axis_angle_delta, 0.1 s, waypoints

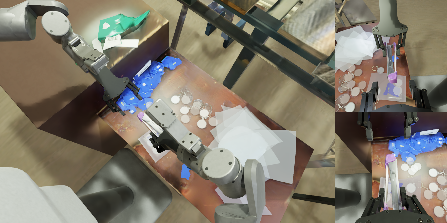R 342 -14 257, 0 70 -71, 100 0 0, 29. L 341 91 288, 0 -87 -50, -100 1 0, 59. Camera 272 -121 773, 24 23 -94, 68 -73 0

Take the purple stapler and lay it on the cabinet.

right position: 0.0 0.0 0.2; rotation: 0.16 -0.91 0.39 0.4; gripper: 1.8
left position: 0.6 -3.6 -2.0; rotation: 1.00 0.06 -0.01 0.6; gripper: 6.0
